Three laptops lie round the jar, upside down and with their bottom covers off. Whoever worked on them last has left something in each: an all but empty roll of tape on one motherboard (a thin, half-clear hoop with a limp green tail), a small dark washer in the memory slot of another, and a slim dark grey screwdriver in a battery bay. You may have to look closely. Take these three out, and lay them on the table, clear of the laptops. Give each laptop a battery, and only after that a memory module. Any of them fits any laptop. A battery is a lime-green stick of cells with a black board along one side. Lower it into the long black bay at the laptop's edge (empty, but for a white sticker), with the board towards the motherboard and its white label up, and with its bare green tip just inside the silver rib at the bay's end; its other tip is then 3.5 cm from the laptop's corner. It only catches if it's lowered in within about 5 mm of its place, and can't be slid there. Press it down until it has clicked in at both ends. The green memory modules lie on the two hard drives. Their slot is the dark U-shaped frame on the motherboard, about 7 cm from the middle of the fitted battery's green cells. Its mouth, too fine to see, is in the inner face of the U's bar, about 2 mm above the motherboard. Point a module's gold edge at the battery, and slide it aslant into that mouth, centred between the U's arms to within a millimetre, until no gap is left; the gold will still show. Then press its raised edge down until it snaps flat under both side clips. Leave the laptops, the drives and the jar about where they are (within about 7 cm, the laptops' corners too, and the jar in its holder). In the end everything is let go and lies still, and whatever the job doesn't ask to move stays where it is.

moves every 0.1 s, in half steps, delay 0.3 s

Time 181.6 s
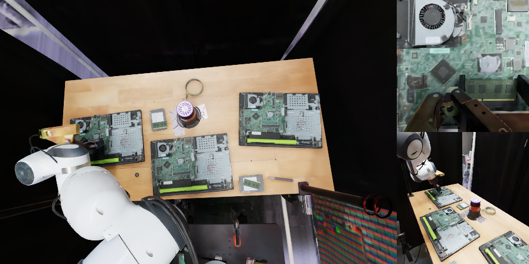C580 R366707273497593537599499511067e464591206

hold
hold
hold
hold
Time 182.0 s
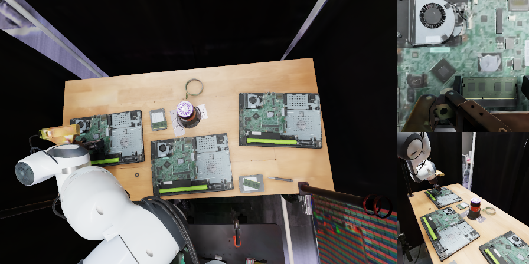C580 R366707273497593537599499511077e464591206

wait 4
R499502502
hold
R499496502
R497488503
R497482503500498500500
R498476506
R499480504501496498468
R502486501500496497468
R503500500500496497471
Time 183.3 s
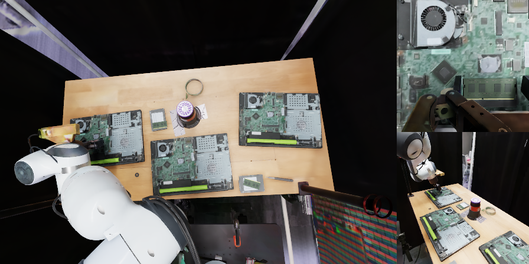C580 R366706274496593537599500511076e465591206

R504510498498496496481
R506510500498496496490
R504510501
R504508501
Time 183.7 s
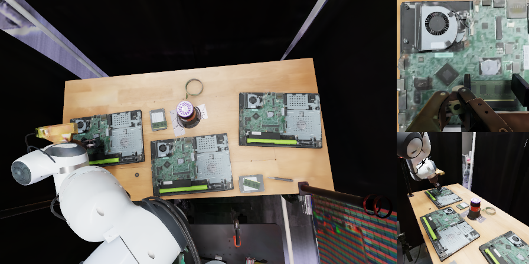C580 R365704274495593538599501511051e465590206

R504508501
R503508503
R503508503
R503506503
R502506501
R500506500
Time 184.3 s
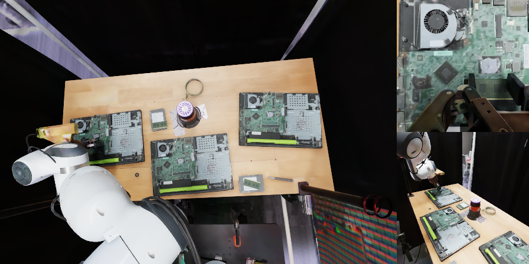C580 R365704274495593537599501511045e465590206

R500504500
hold
hold
hold
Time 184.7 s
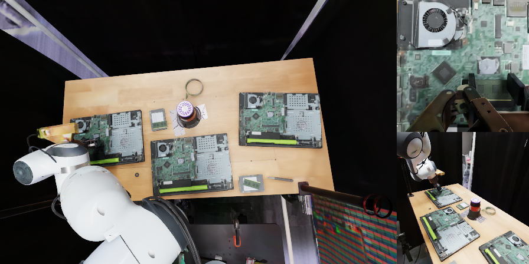C580 R366705274496593537599499513045e465590206

hold
R497498503
R496500502
hold
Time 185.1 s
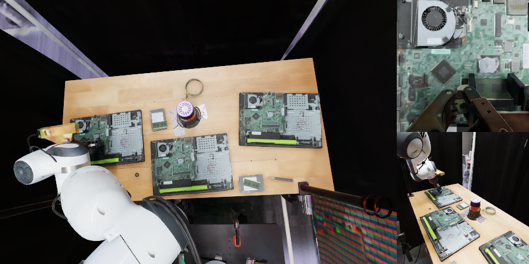C580 R366705274496593537599499513045e465590206

hold
hold
hold
hold
hold
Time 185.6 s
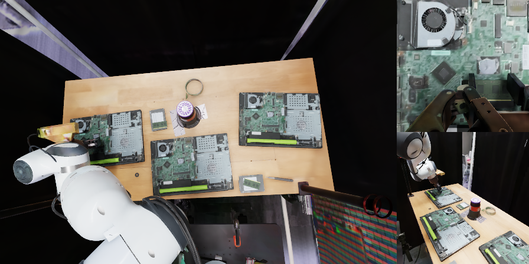C580 R366705274496593537599499513045e465591206

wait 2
R501502498
R503506497
R502510494
R501512493
R501518490
R502522488
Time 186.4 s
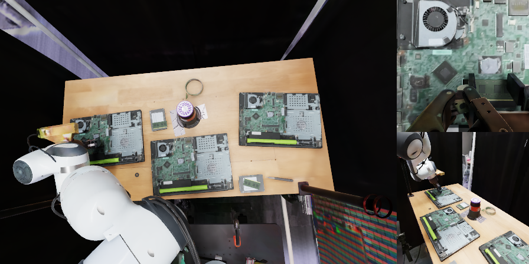C580 R366706274496593537599499513045e465591206

R503532484
R506538481
R505544478
R507542480
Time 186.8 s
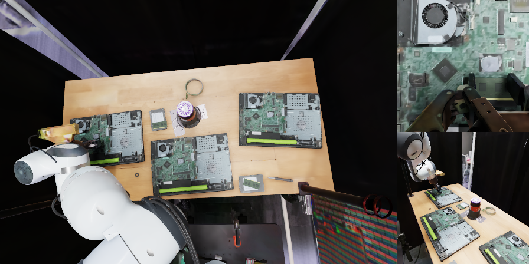C580 R366707273496593536599499513045e464591206

R507542480
R507548477
R508554475
R509558471
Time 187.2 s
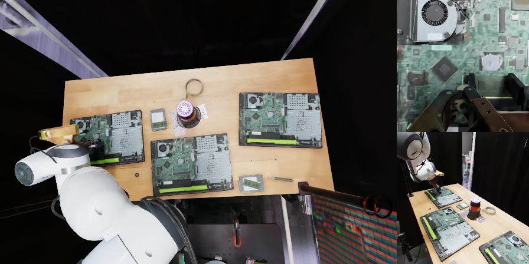C580 R366707273497593537599498514045e464592206

R510560469
R510560469
R510560469
R513560469
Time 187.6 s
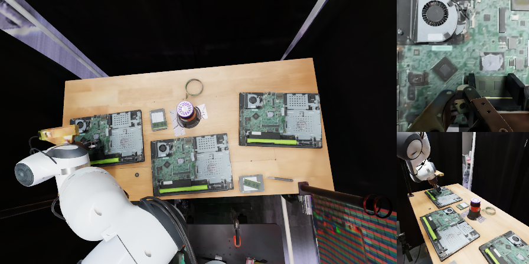C580 R365707273497593538599498513045e464592206

R513560469
R513560469
R513560469
R513560469
R513560469
R511544478
R508528488
R507512495
R506496502
R505482504
R505468507
R506470505
R506474502
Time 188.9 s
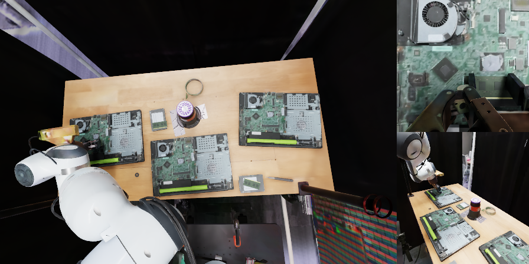C580 R365707273497592538599498513045e464592206

R508482496
R510486495
R508488494
R508488494
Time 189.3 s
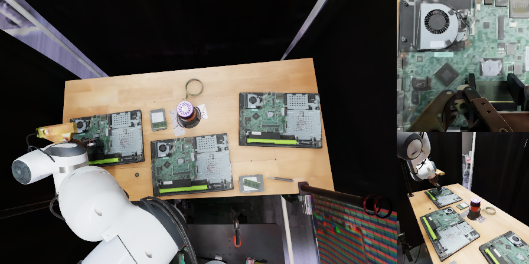C580 R365705275496593537599499513045e464591206

R510488495
R510490495
R509494492
R508498494
R504500495
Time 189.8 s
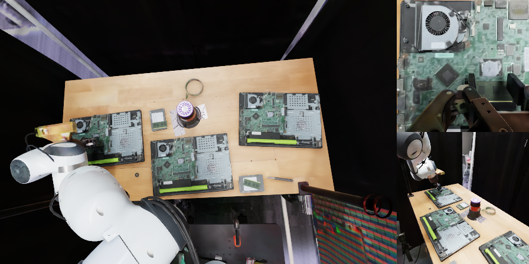C580 R365704275496593537599499513045e465591206

hold
hold
hold
hold
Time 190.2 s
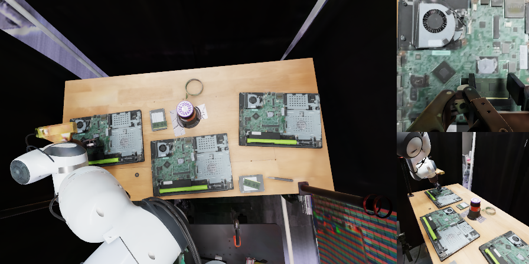C580 R366703274496593537599499513045e465590206

R509464505
R519428508497502500500
R548428515494500500534
R575442519491500498534
R592468521487498497531
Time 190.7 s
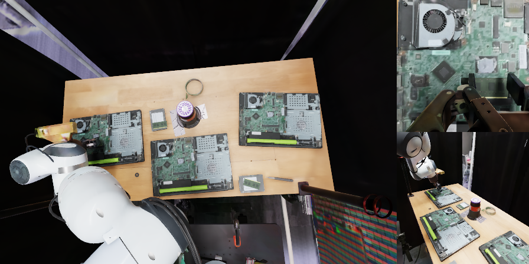C580 R366702274496593536599499513045e466588206

R601492520485498495523
R599502519484498497514
R595504518486496498505
R569500511490496499500
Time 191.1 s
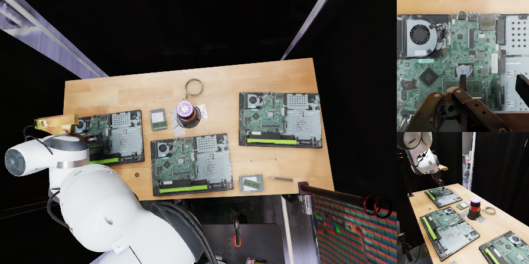C580 R376693278497595532599500512069e474582206

R565498513490496499500
R566496515489496501500
R575494519487498500500
R564494518490498499500
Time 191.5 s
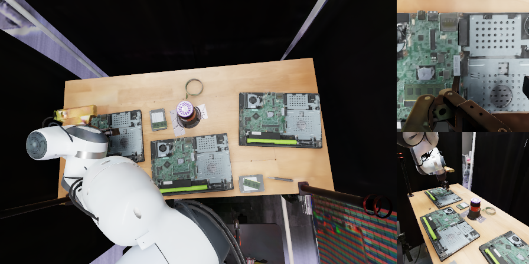C580 R391694281499597525599498512079e483580207

R570494520490498499500
R573494520490498499500
R581494522487498500500
R565494519490498499500
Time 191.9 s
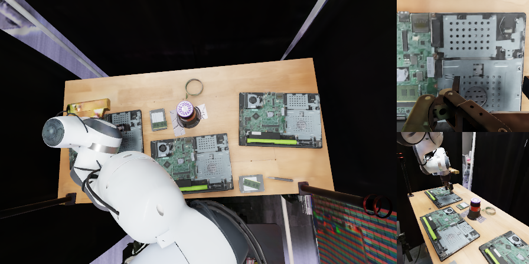C580 R401695284499598519599499512079e489578208

R568494521490496499500e531492497
R571494521488496498500e528494498
R580494523487496497500
R567494523491498498500
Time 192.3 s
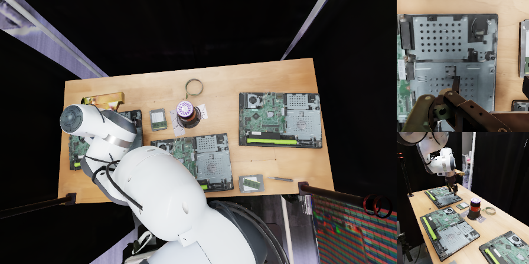C580 R413695287499599513599500512079e496578209

R570496526491498498500
R566498524490498499500
R564498523490498499500
R556498527490498499500
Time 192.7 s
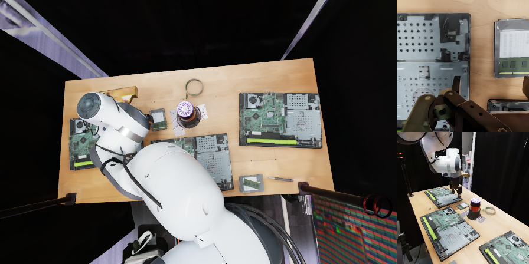C580 R424695289500600507599499512079e501577208

R536496523494498500500
R517506520
R504516517
R500522516497498500500
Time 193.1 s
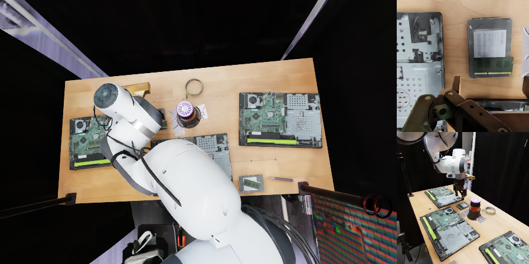C580 R435696291501600502599499513079e505577208

R501526514
R503528518
R503528521
R503528524
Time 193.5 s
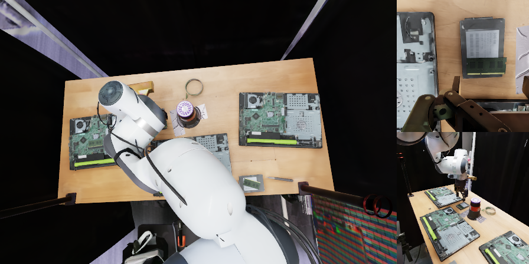C580 R437697291501600501599499513079e506577208

R502528525
R499522528
R495518530
R493514530
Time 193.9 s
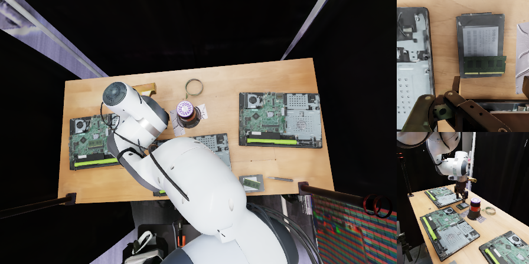C580 R439700290501600499599499513079e506579209

R493510530
R493510530
R494510529
R494510526
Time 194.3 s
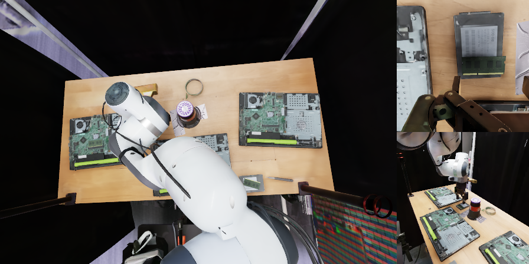C580 R439701290501600499599499512079e506579210

R494510519
R495508512
R496504505
hold
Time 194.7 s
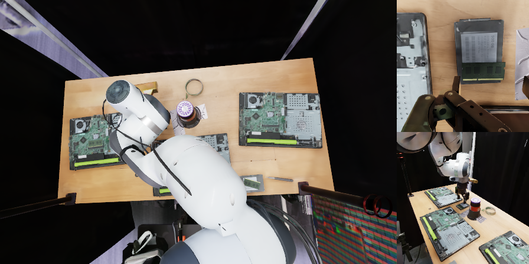C580 R439701293501600500599499513079e506581210

R501496498
R503496500
R504496498
R503496497
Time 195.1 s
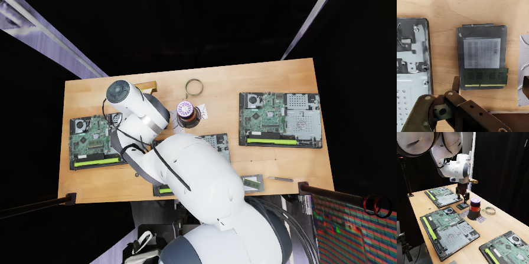C580 R438703294501600500599499514079e506582211

R503496497
R503496497
R503496497
R503496497
R503496497
R503496497
R503496497
R503498497
R504500495
R502500494
R502500494
R503500497
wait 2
